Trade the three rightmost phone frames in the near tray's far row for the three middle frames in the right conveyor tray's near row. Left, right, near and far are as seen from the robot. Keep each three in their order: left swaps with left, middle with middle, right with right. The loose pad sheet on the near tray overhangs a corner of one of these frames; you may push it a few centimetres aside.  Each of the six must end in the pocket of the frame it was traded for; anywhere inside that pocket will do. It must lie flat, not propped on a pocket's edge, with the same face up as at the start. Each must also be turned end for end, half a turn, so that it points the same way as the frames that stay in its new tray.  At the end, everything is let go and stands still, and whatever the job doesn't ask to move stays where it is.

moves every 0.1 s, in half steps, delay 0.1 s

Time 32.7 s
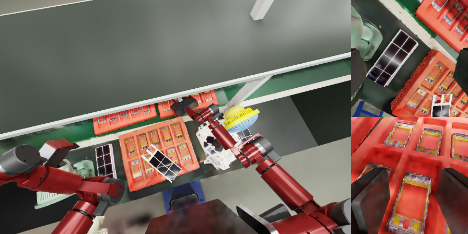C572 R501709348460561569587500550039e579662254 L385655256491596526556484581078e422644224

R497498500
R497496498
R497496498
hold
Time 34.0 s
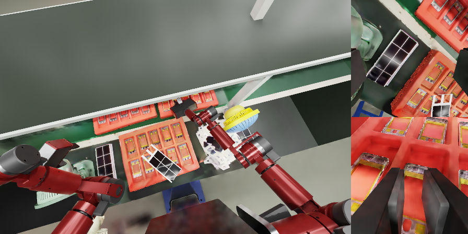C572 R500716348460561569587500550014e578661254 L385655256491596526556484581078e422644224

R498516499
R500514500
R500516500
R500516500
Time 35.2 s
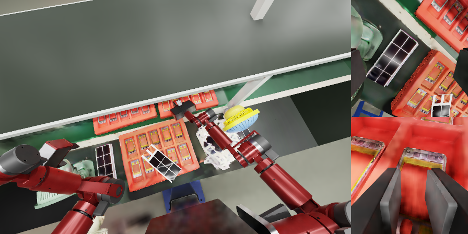C572 R500723348460561569587500550020e575659254 L385655256491596526556484581078e422644224

R500476500500500500507
R502482501500500500507
R502484501500500500507
R500476500500500500507e498504489
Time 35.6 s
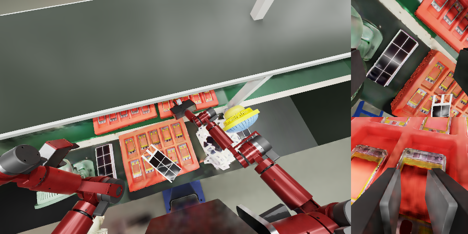C572 R500719348460561568587500550020e577660254 L385655256491596526556484581078e422644224

R500484500500500500507e495502489
R500498497499500502507
R500500500500500500507
R500500500500500500507
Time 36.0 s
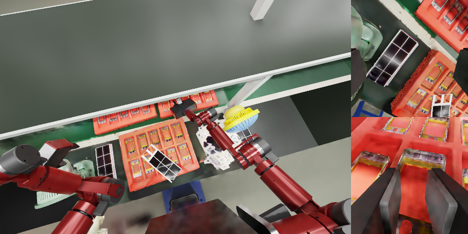C572 R500717348460561568587500550020e576661252 L385655256491596526556484581078e422644224

R500500500500500500507
R500498497500500500507e501502498
R499490492500498500507e505510493
R497482483500496500507e509518487
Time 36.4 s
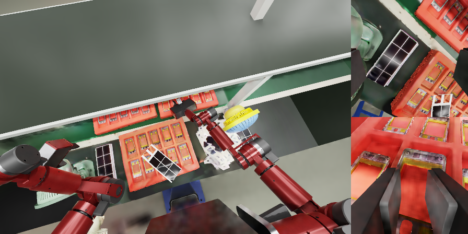C572 R500716347460561568586500551020e577662252 L385655256491596526556484581078e422644224

R498476474499494502507e514524480
R500470466499492502507e517530473
R503466458500492500507e519532469
R507462451500492500507e520532468
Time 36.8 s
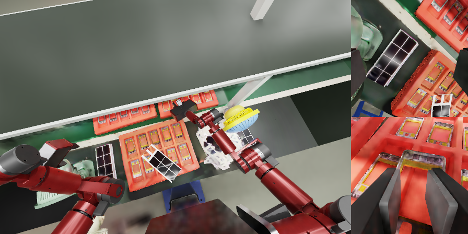C572 R499709341456561566584501555020e580667247 L385655256491596526556484581078e422644224

R513462450500492500507e521530466
R513464453500492500507e520528468
R514468456502492501507e518522471
R512476465503494500507e514518476
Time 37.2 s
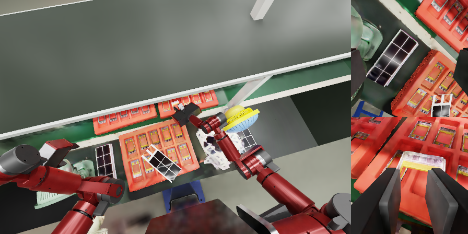C572 R502701330452561563580501560021e584673241 L385655256491596526556484581078e422644224

R508488479501496498507e506510487
R502496494500498500507e502502497
R501500498500500500507
R500500500500500500507
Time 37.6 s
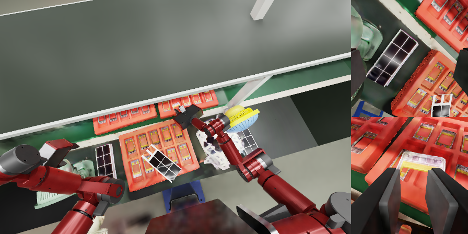C572 R503698326451561562578500562021e586675238 L385655256491596526556484581078e422644224

R500500500500500500507
R500500500500500500507
R500500500500500500507
R505504496500498500507e507504497
R515508481500494500507e522514489
R530516460500490500507e543526476
R540522435500482500507e562536463
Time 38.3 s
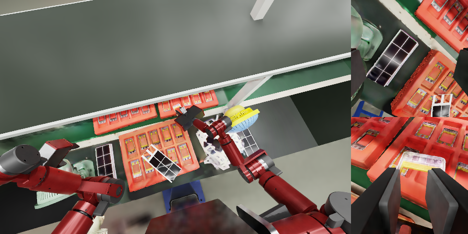C572 R505699323448561560576500565021e590677236 L385655256491596526556484581078e422644224

R547524408501476498507e580538451
R548524382502470497507e592536442
R546524354501462496507e598528432
R543518333500458497507e599520428
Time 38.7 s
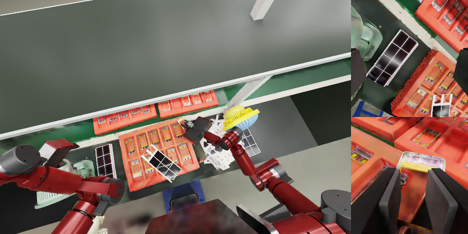C572 R513703300436560548560499580020e606684225 L385655256491596526556484581078e422644224

R537510324500458497507e598508429
R535504324498458499507e589500435
R532496339497462500507e574492442
R526496375497470498507e556490458
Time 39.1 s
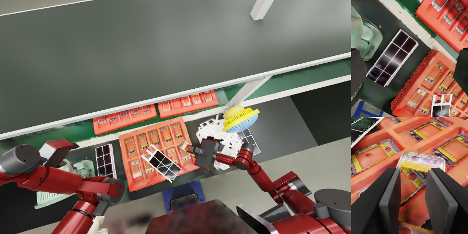C572 R521703262424560525531499595020e625686211 L385655256491596526556484581078e422644224

R515496425498482499507e532494476
R507498473500494500507e512496489
R503502495500500500507
R500500500500500500507
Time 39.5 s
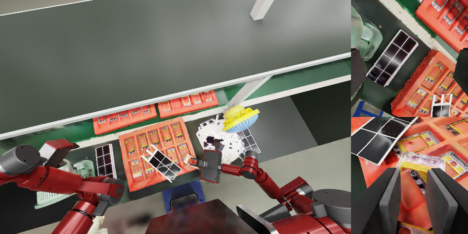C572 R523702248422561516520500598020e632685206 L385655256491596526556484581078e422644224

R500500500500500500507
R500500500500500500507
R500500500500500500507
R500500500500500500507
R500500500500500500507
R500500500500500500507
R500500500500500500507
R504510498500500500507
R506522495500500500507
